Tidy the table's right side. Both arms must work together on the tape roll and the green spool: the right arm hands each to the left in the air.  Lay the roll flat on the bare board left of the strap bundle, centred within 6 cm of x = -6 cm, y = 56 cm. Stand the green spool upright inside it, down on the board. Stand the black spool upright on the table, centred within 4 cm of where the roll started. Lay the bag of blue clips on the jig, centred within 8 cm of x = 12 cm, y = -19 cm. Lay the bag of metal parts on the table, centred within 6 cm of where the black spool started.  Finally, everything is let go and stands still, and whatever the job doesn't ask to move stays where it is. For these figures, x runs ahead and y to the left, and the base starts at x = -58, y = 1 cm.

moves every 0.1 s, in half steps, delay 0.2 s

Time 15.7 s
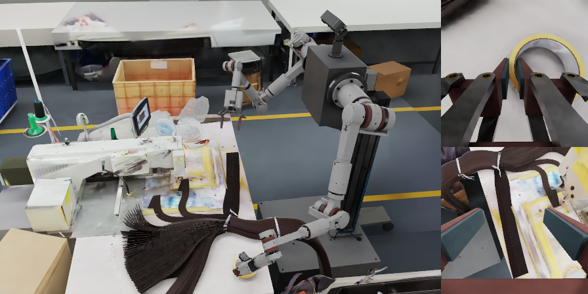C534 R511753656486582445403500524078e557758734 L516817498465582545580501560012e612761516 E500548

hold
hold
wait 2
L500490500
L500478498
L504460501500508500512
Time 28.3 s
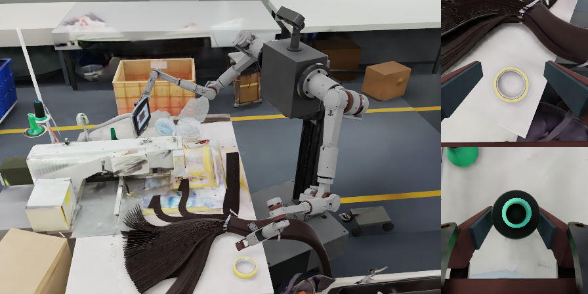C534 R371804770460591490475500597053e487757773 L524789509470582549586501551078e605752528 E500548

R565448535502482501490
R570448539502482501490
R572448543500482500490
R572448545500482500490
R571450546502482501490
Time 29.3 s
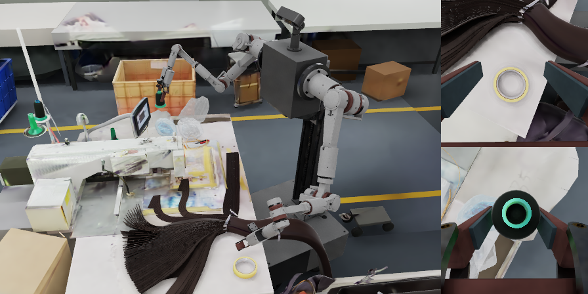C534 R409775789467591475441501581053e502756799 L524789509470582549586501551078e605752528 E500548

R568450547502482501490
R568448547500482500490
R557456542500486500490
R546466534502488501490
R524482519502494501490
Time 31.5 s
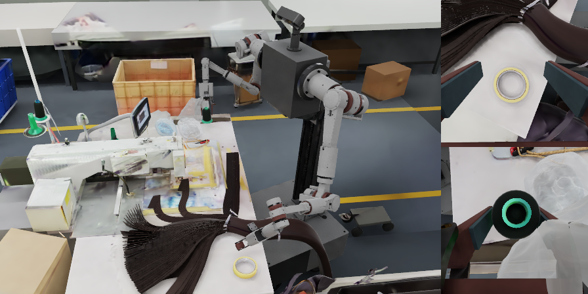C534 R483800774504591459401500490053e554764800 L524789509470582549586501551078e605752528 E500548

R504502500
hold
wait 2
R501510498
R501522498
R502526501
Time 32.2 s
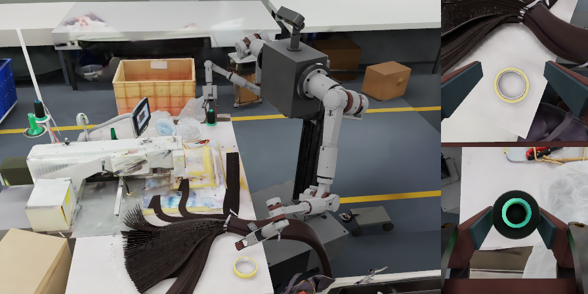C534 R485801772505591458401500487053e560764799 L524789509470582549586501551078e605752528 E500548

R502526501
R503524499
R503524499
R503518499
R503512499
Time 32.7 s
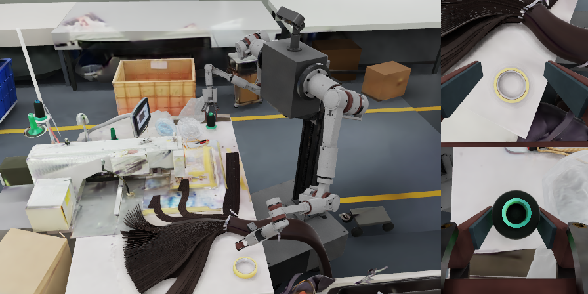C534 R485808773505591458401500487053e562764798 L524789509470582549586501551078e605752528 E500548

R500506500501502498527
R500502500501502498527
R500500500500500500523
R500500500500500500507
hold
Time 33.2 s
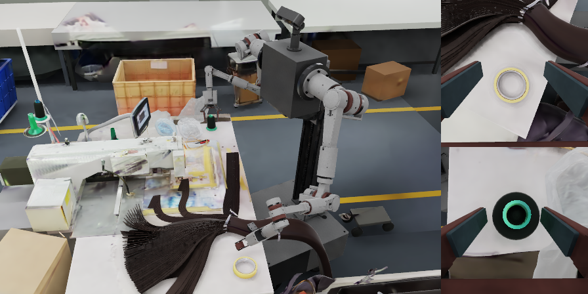C534 R486810772506591458401501488077e563764797 L524789509470582549586501551078e605752528 E500548

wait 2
R499488502
R500476504
R494462517
R491452527
R475444537499508502500e470488534
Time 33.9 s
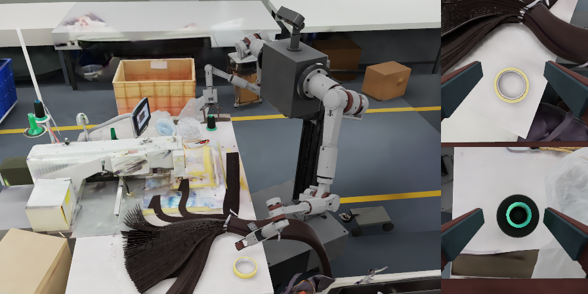C534 R486805774507591458401502488078e560764799 L524789509470582549586501551078e605752528 E500548

R458436544495516502500e459490533
R437436536492524503500
R420440525491532504500
R413442508489532504500
R411444498489530504500
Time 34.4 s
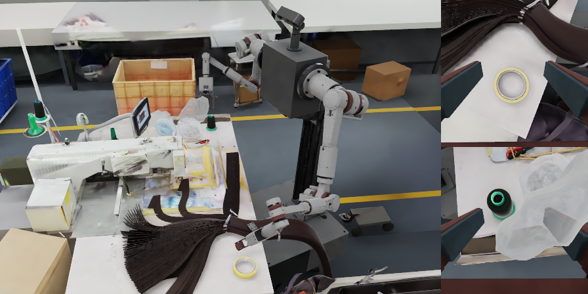C534 R475791782499589454400500503078e550762804 L524789509470582549586501551078e605752528 E500548

R409444490489530504500
R411444485489532504500
R426452483492526503500
R440462486492520503500
R468480493496510503500
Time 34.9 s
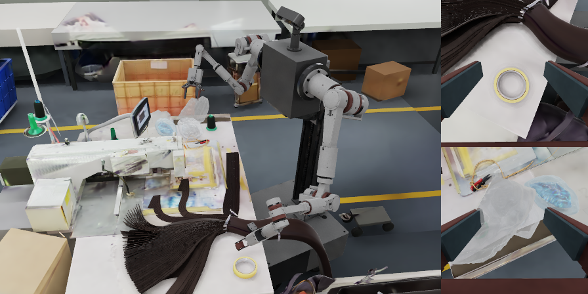C534 R450775780481583448406500535078e530764801 L524789509470582549586501551078e605752528 E500548

R493494496
hold
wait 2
R492502498e496500498
R470506492495504502500e490502493
R442510482488508505500e486506484
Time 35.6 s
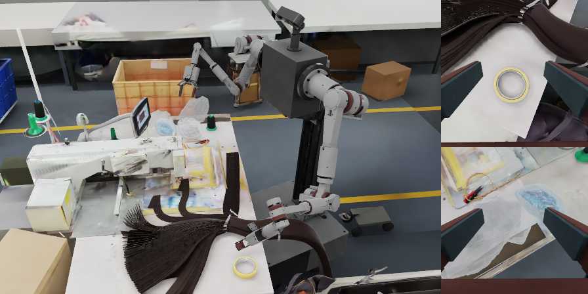C534 R446772779478582447408500539078e524764798 L524789509470582549586501551078e605752528 E500548

R419516475487512509500e481508475
R398522467484514510500e474510467
R381526461481516511500e468508462
R369530457481520511500e463508457
R364536450482522509500e461506454
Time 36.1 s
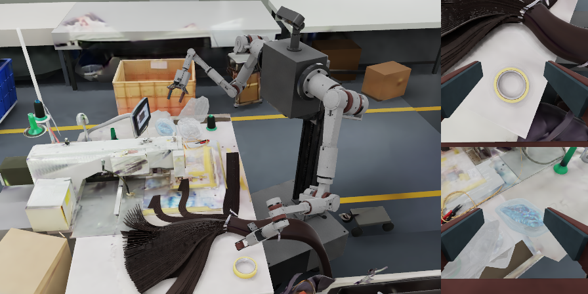C534 R421777772463572441414498551078e518765792 L524789509470582549586501551078e605752528 E500548

R361542447482522509500e458504450
R363544443485520508500e456502449
R369546440487520507500e454498448
R376548439488520505500e459496448
R390548439491520504500e460494451
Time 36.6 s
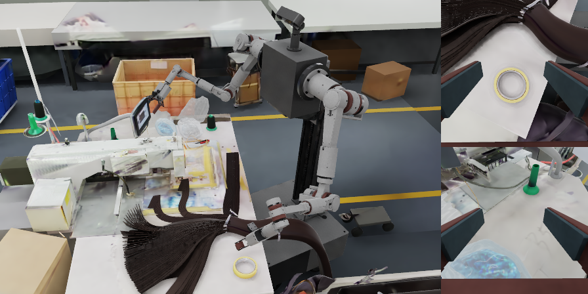C534 R382788759444559442428500569078e507766780 L524789509470582549586501551078e605752528 E500548

R402542440495518506500e464494455
R418538441496514503500e467492459
R432534448497512501500e469490464
R448526456498510504500e477492471
R465518467499506502500e484494479
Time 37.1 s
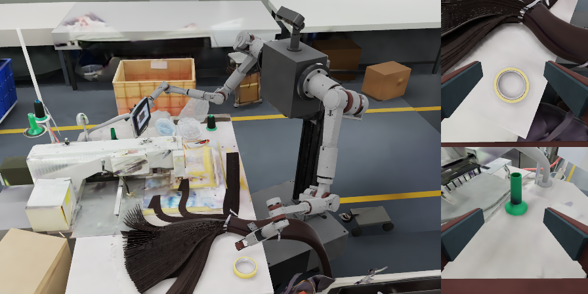C534 R357800745433554449440501580078e498764769 L524789509470582549586501551078e605752528 E500548

R481510479e488496488
R493502492e496498496
hold
hold
hold
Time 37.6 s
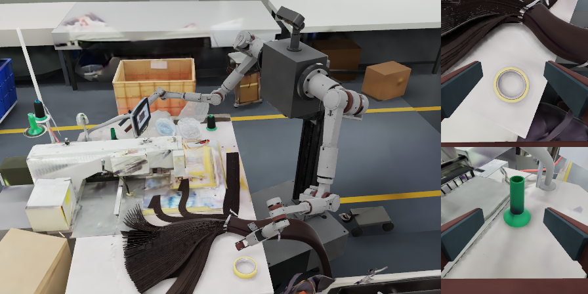C534 R352802739431553451442501582078e494763765 L524789509470582549586501551078e605752528 E500548

hold
R489506499
R481512497
R479512496
R480512495
R481512493500502500496
R481512493
R480512490500500500491
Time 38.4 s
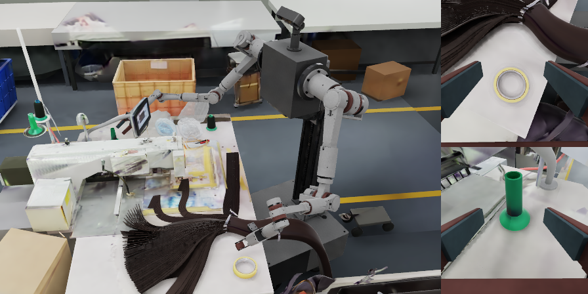C534 R347806738431553451443501582077e489760764 L524789509470582549586501551078e605752528 E500548

R480512490500500500493
R482510491500500500491
R483512489500500500494
R481512488500500500491
R481512488500500500494
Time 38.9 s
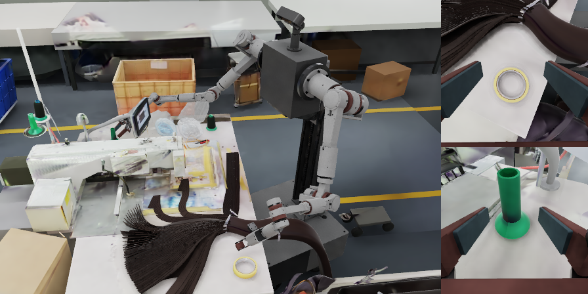C534 R342810736431554451443500582064e484757762 L524789509470582549586501551078e605752528 E500548

R487508491500500500494
R490506493
R495504497500500500460
R500500500498500499460
R500500500499500502460
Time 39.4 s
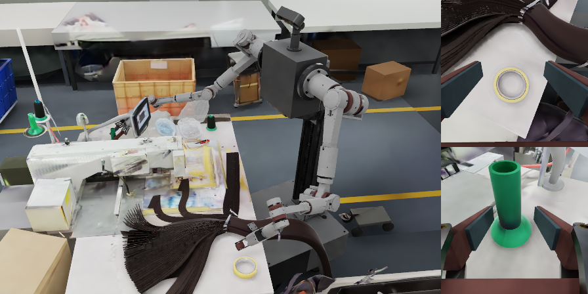C534 R339812734431554452442500582050e481754761 L524789509470582549586501551078e605752528 E500548

R500500500500500500471
R501502498500500500471
R500500500500500500471
R509492504
R513482511
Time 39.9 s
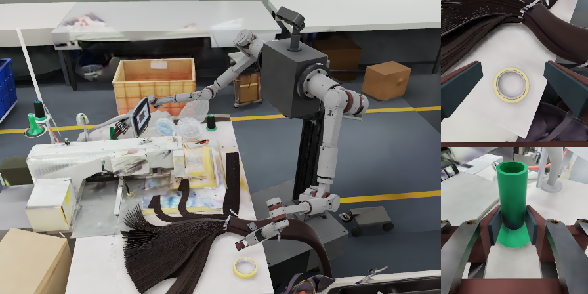C534 R338812734430553452443500582030e481755762 L524789509470582549586501551078e605752528 E500548

R527474518
R539466524
R555460534
R565454539
R573452541502494501490
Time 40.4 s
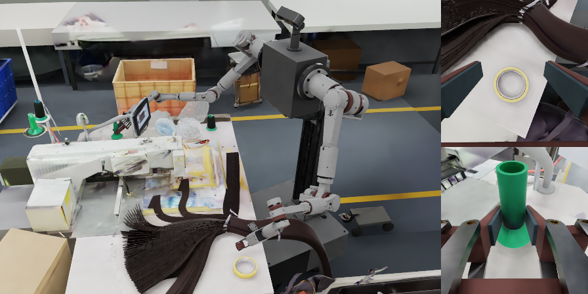C534 R347802740431553451443501582030e489760765 L524789509470582549586501551078e605752528 E500548

R580450542502490501490
R581450540502488501490
R582448537500484500490
R584448533500484500490
R585448531502484501490
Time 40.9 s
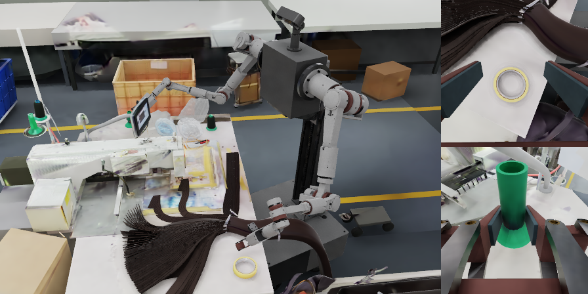C534 R369789748437553444434501575030e503766775 L524789509470582549586501551078e605752528 E500548

R587448523502484501490
R587446519500484500490
R589448515501484498490
R588448512503484499490
R589448506502484501490
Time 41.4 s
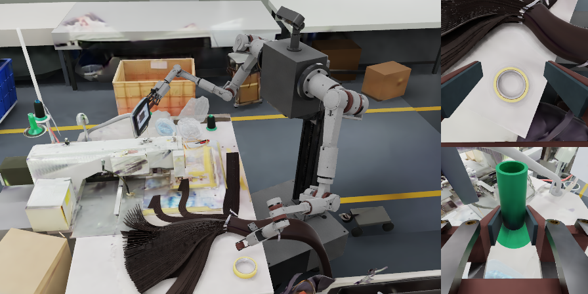C534 R393773754447553434423501563030e513766787 L524789509470582549586501551078e605752528 E500548

R588448499500484500490
R589448493500484500490
R588446490500482500490
R586448485502482501490
R584448479502484501490
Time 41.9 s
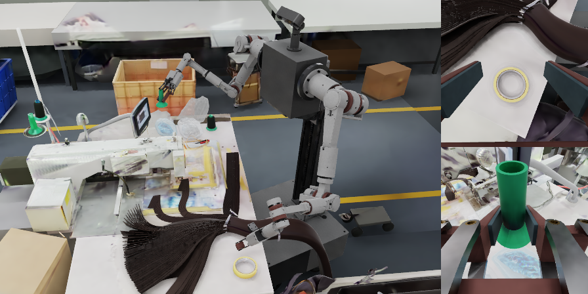C534 R415760753457553427414501551030e520765794 L524789509470582549586501551078e605752528 E500548

R572456478500486500490
R556464481500490500490
R530482490
R505496498
hold
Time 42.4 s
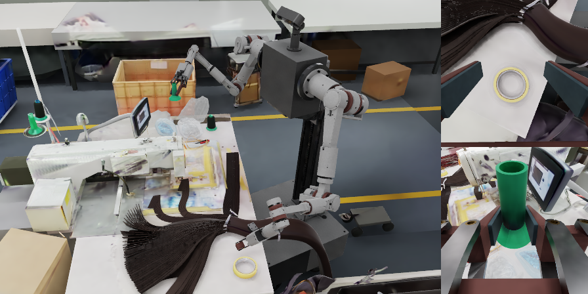C534 R435747747467553422408500539030e523764798 L524789509470582549586501551078e605752528 E500548

hold
R501510489501498498490e501504494
R510536458500492496490e505512476
R524566416500486491490e515524452
R542590371499478488490e521532430
R562600334497470487490e527536411
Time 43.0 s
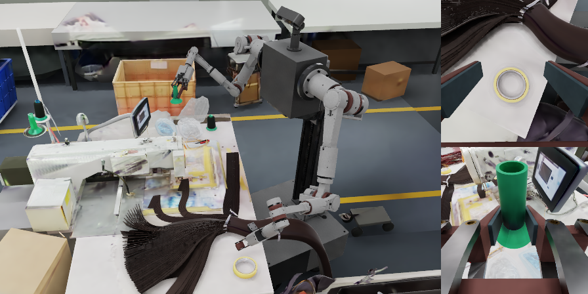C534 R437755739473555421406503534030e525767792 L524789509470582549586501551078e605752528 E500548

R588600305497464487490e532536395
R613590281498458490490e535530385
R634570270498454495490e537524380
R652546270496452500490e540514379
R661522283494452504490e542506385
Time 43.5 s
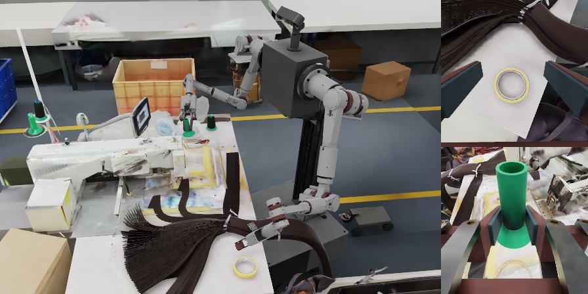C534 R463780686507556417401512500030e533774766 L524789509470582549586501551078e605752528 E500548

R661502305495454506490e537498393
R652486334493458510490e534494405
R632478369492466512490e531490424
R600478407496476509490e523490444
R559484449497484505490e512494466
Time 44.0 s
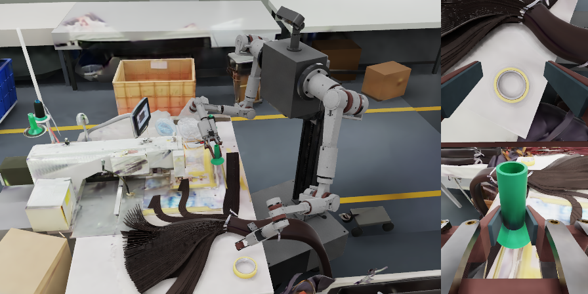C534 R503781638535553423408503460030e542775741 L524789509470582549586501551078e605752528 E500548

R521492481496494503490e504498487
R503498495
hold
hold
hold
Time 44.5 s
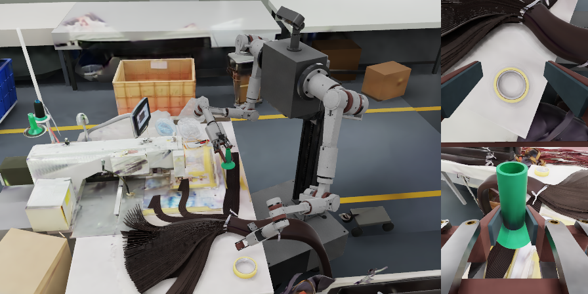C534 R510779631539553424411500455030e545774735 L524789509470582549586501551078e603752529 E500548

L492500516501502498500e492500503
L471500562504510497500e477506515
L446496623506520496500e455514531
L429488677507530495500e436516548
L427476718507538495500e420516561
L433458746506542496500e410512573
L449442758504544500500e405506582
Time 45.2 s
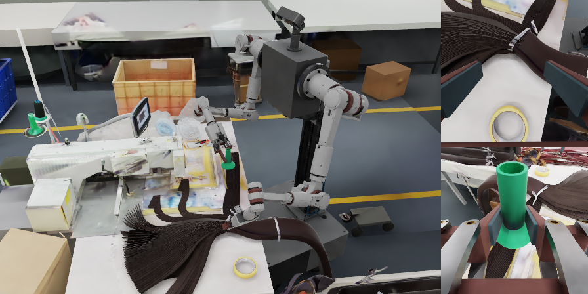C534 R510779631539553424411500454030e545774735 L510786545485580558594494532078e592754539 E500548

L470426753500546504500e407498588
L494418736496544507500e411490588
L510420708496540509500e423484582
L521430669497534510500e436482571
L524444622498524508500e454484556
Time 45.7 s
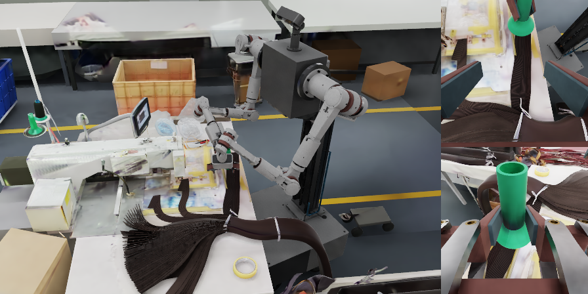C534 R510779631539553424411500454030e545774735 L505767610507581559600496493078e570754559 E500548

L517466569497514505500e472490533
L505488525499506502500e489494513
L500498504
hold
hold
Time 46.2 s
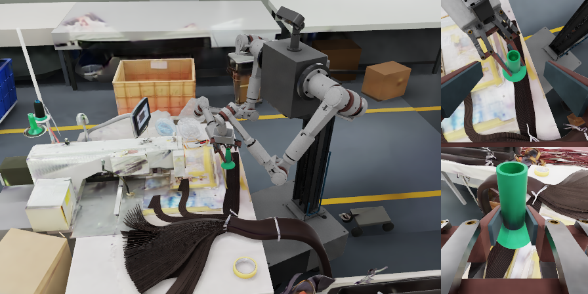C534 R510779631539553424411500455030e545774735 L508759628511582557598500481078e562752569 E500548

hold
L504510506
L506520510
L505524512500500500492
Re483504516 L505524512500500500492e513504478
Re481506520 L506522514500500500485e512502475
R501504503 L506524510498500499490
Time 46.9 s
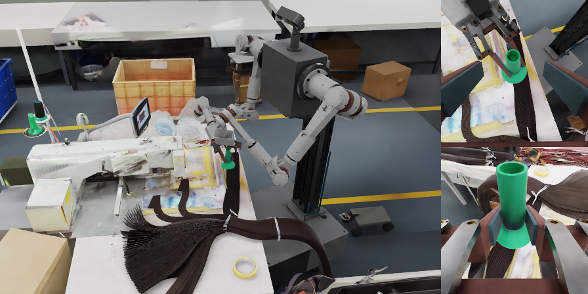C534 R511779631539553424411500455030e545774735 L509763630511581557598501481071e564754569 E500548

L505522513500500500486
L505524513500500500491
L504518511500502500490e508502488
Re481504515 L503512508500502500495e504498484
Re484504514 L501508503500500500460
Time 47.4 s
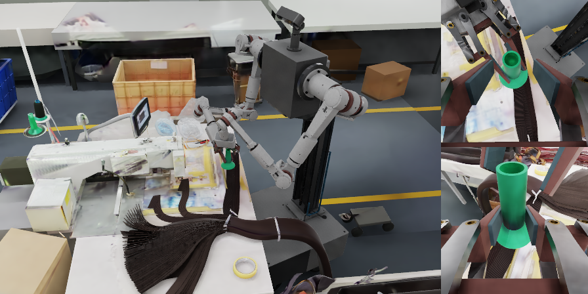C534 R510780631539553425411500455030e543774737 L510768633510582557598501481053e566755567 E500548

L502502501500500500460
L500500500500500500463
L499500502500500500477
L500500500500500500477
L500500500500500500477
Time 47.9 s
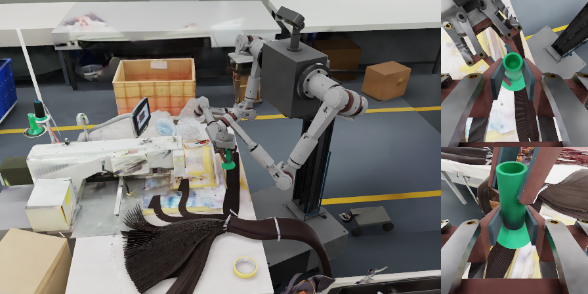C534 R511780631539553425411500454030e542775739 L510769634510582557598501481024e567755565 E500548

R498500499500500500532
R500500500500500500532
R500500500500500500527
R500500500500500500509
hold
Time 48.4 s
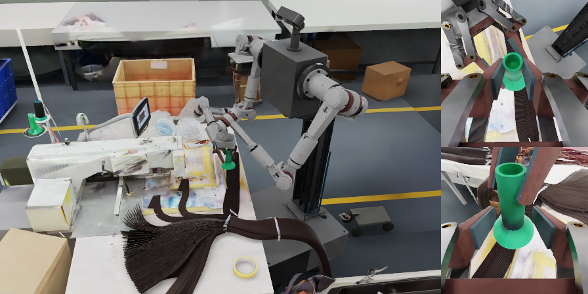C534 R510780631539553425411500455059e542775739 L510769634510582557598501481024e567755565 E500548

hold
hold
R495500511500500500519
R489500521500500500519
R481488529502500501512 L503488481
R474476534 L503476462
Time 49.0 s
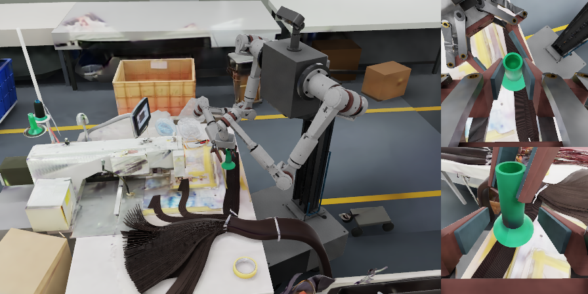C534 R509780633539553424411500455076e540775741 L510769634510582557598501481024e567755564 E500548

R458458548500510500500 L505458436
R446446565500518500500 L508446417
R443442570499520502500 L506442411
R444442568499522502500 L508442412e494464439
R450450560500520500500 L505448422e496466445
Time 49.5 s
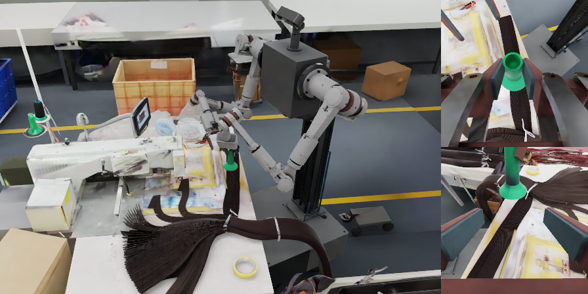C534 R498768647531553421407501464078e535775745 L513758617511582557598500480024e566750556 E500548

R455456554500516500500 L504456428
R474476530499508502500 L502476461
R492496507 L498494490
hold
hold
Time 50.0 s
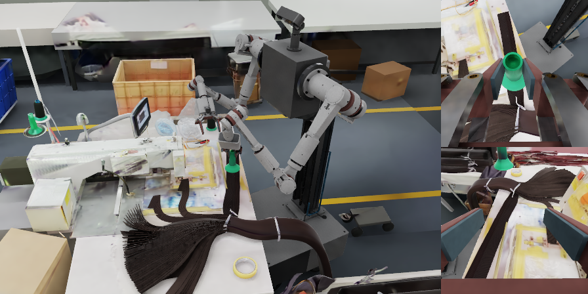C534 R489759658521553418403501475078e531775748 L514749602510582556598501481024e565744546 E500548

L493502492500498500490e503502499
L474510463501490503490e507502495
L455520424500482504490e516506490
L444530387500474504490e520506487
L445540354502468505490e526508484
L458550327501466503490e529508481
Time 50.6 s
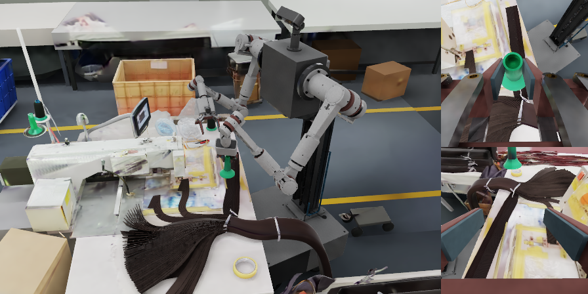C534 R489759658521553418403500475078e531775748 L506752591503582557599504490024e567745544 E500548

L482562308500464500490e532508480
L509572301500464500490e536510482
L538578311501466498490e535510484
L563580328500470496490e532508485
L577578353503474495490e529508486
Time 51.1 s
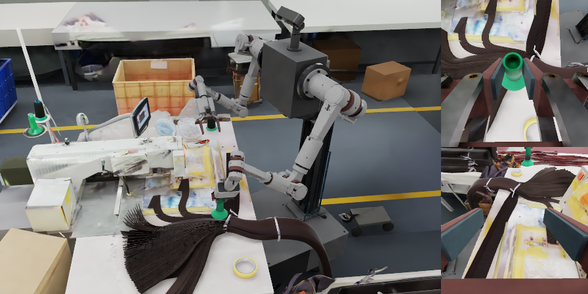C534 R489759659521553418403500475078e531775748 L502771536482582554597506524024e576747540 E500548

L582570384504478496490e526506488
L577560413504484496490e522504491
L561544441504488496490e515502492
L536524469502492496490e508502497
L512508490e503502499
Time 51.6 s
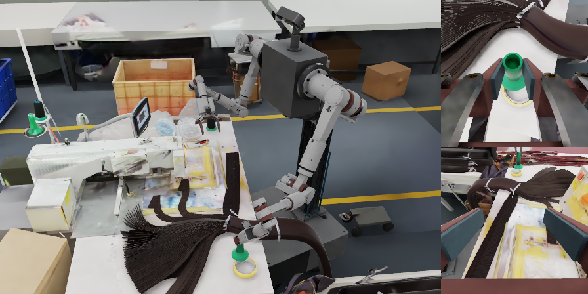C534 R489759658521553418403500475078e531775748 L522789507476582552591501541025e582749537 E500548

hold
hold
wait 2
L501504494
L504510488
L502516492
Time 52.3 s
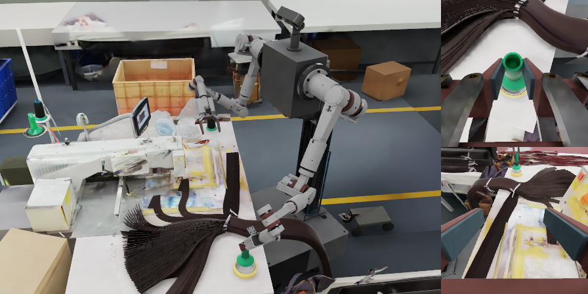C534 R489759658521553418403500475078e531775748 L525790505476582552591500542025e584749536 E500548

L502520496499500502490
L502522501
L502524501
L500524500
L500524500
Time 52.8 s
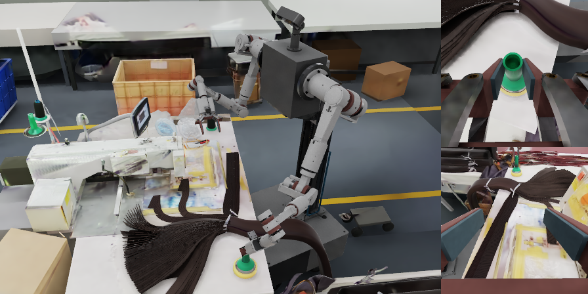C534 R489759658521553418403500475078e531775748 L525795504475582551591501542025e585750536 E500548

L502522501
L502520501
L500516500499500502490
L500512500
L500506500500500500522
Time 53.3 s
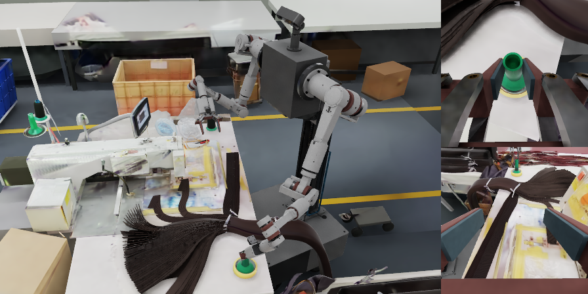C534 R489759658521553418403500475078e531775748 L525801504475582551591502542025e586751537 E500548

L500500500500500500522
L500500500500500500519
hold
hold
hold
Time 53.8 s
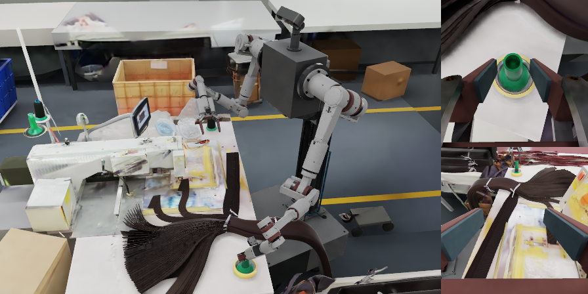C534 R489759658521553418403500475078e531775748 L525801504474582551591502542045e587751537 E500548

hold
L500492500500500500505
L501482498500500500505
L504470491500500500513
L508462484500500500511
L512454472500500500521
L516448463500500500516
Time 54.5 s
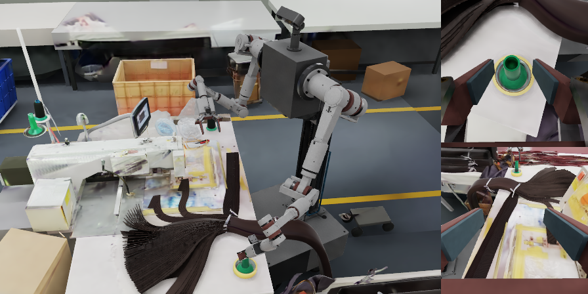C534 R489759658521553418403500475078e531775748 L526796503475582552591501542058e586749534 E500548

L519448453499500502515
L521450448499500502507
L521458453
L518468460
L511484479
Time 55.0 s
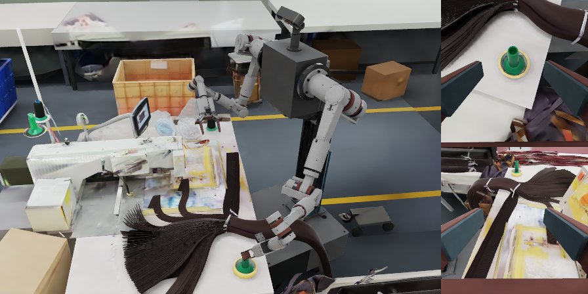C534 R489759658521553418403500475078e531775748 L531783491475582551591502542077e587742526 E500548

L503496495
hold
hold
R497502501501502498500e498500499
R488510505505506494500e494500504
R479522512510510489500e487500507
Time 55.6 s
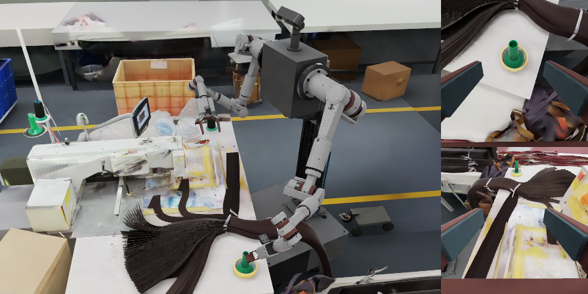C534 R489759658521553418403501475078e530775749 L533781488474582551591502542077e588739522 E500548

R466532519514516485500e485500513
R455542527519522480500e479498516
R447548534522526478500e475498519
R438554543526532475500e471496523
R430558550527536473500e467496526
